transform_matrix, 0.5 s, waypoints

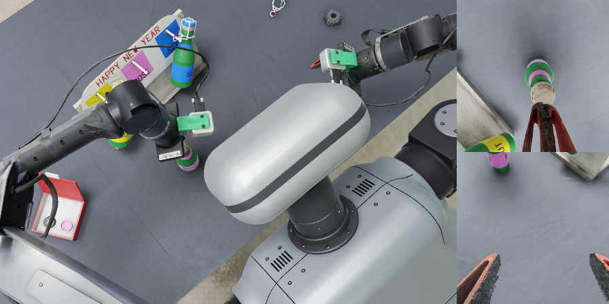R 243 -270 197, 41 58 -70, 81 -59 -1, 68. L 336 47 210, -10 -18 -98, -86 51 -1, 0. Camera 90 121 1064, 18 -15 -97, -64 -76 0
right matrix: 0.418 0.809 0.413 0.243 0.566 -0.588 0.578 -0.270 0.710 -0.008 -0.704 0.197; gripper: 0.068
left matrix: -0.503 -0.859 -0.097 0.336 -0.839 0.512 -0.184 0.047 0.208 -0.011 -0.978 0.210; gripper: 0.000

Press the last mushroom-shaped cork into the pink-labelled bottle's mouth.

right matrix: 0.419 0.809 0.413 0.243 0.565 -0.588 0.578 -0.270 0.711 -0.009 -0.703 0.197
left matrix: -0.502 -0.858 -0.108 0.334 -0.838 0.514 -0.185 0.048 0.214 -0.003 -0.977 0.181
